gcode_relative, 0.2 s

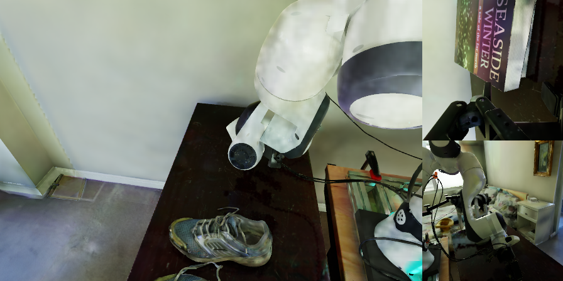R 406 -325 40, -4 -86 -52, 1 52 -86, 62. Camera 389 380 642, 19 -71 -67, -97 -25 0

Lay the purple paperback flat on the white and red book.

G91 G1 X-0.2 Y-0.6 Z0.1 A0.2 B-0.2 C0.2 S62.3
